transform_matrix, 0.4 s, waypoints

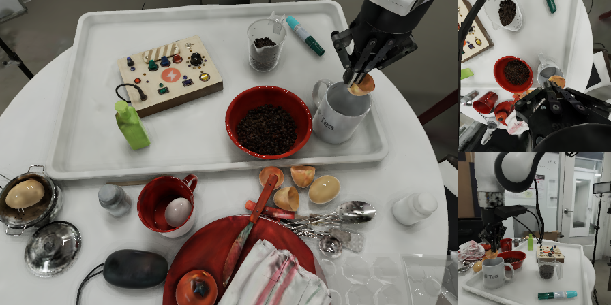R 658 172 148, 7 -7 -99, -1 100 -7, 5. Camera 994 -33 546, -45 0 -89, 1 100 0
matrix: -0.997 -0.006 0.072 0.658 -0.011 0.997 -0.072 0.172 -0.071 -0.072 -0.995 0.148; gripper: 0.005

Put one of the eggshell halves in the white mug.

matrix: -0.997 -0.006 0.078 0.662 -0.011 0.998 -0.068 0.173 -0.077 -0.069 -0.995 0.084; gripper: 0.000
